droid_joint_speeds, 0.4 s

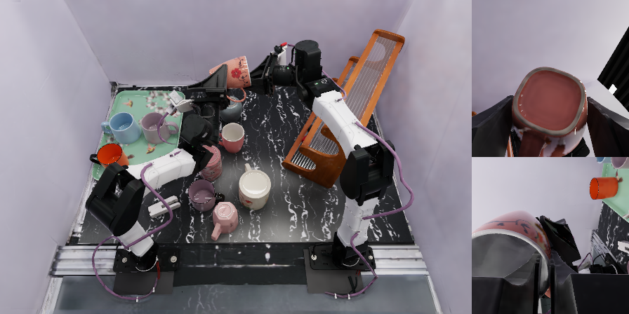R joints 19 109 103 -9 -53 79, 424 4 349, 29 94 -17, -4 -17 -98, 10. L joints -38 94 59 61 -33 -78, 419 59 378, 93 -2 36, -35 8 93, 73. Camera -179 20 953, 50 1 -86, 0 -100 -1

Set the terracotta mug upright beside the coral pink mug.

[0.00, 0.03, 0.18, -0.16, -0.01, -0.02, 1.00, 0.00, -0.01, -0.13, 0.12, 0.00, -0.01, 0.00]
